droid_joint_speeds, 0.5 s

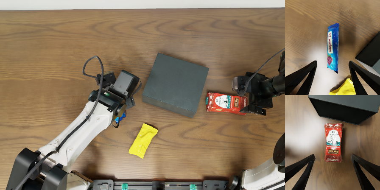R joints -20 103 75 -68 -23 -105, 303 -293 105, 3 40 -92, 99 -10 -1, 89. L joints -29 86 54 -43 -18 -47, 295 151 101, 38 16 -91, 38 -93 0, 76. Camera 32 31 899, 34 2 -94, 1 -100 -2

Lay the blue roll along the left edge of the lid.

[0.14, 0.03, -0.30, 0.41, -0.02, 0.21, 0.00, 0.12, 0.24, -0.11, 0.40, 0.04, 0.13, 0.16]
